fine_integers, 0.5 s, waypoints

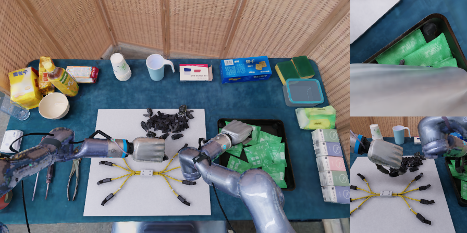R 441 -254 36, 0 0 -100, 82 -58 0, 42, tips -25 87 123, -39 124 139, -48 81 99, -53 75 77, -67 75 62. L 380 55 74, 11 -2 -99, -15 -99 0, 42, tips 0 86 125, 16 123 148, 21 86 90, 34 80 75, 51 84 68. Camera 222 -29 840, 37 1 -93, 1 -100 0
44122,-25394,3609,-27878,-14441,-12,4163,-2499,8669,12283,-3857,12422,13918,-4800,8077,9868,-5320,7532,7728,-6723,7525,6209,37965,5456,7389,31170,-2385,1817,4177,-34,8636,12521,1565,12307,14763,2098,8568,8999,3400,7956,7517,5092,8365,6840

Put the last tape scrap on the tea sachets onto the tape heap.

44598,-24172,7918,-27853,-14546,-72,2194,-2391,8911,11954,-3856,12317,13898,-4800,8077,9867,-5320,7532,7728,-6723,7525,6209,45103,5488,7380,31261,3632,2603,3185,-28,8603,12564,1561,12387,14781,2098,8568,8999,3400,7956,7516,5092,8365,6840
